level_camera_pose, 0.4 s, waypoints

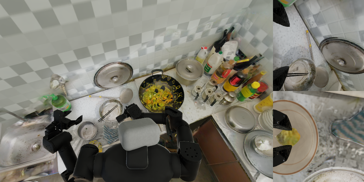R -26 1250 442, 4 100 8, -54 -5 84, 35. L -445 1057 417, 30 58 76, 93 -1 -36, 92. Camera 1290, 0 87 50, 100 0 0
R493813361504600508446495584035 L389764354530558576593499464092

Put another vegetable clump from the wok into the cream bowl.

R493813360504600508445496584052
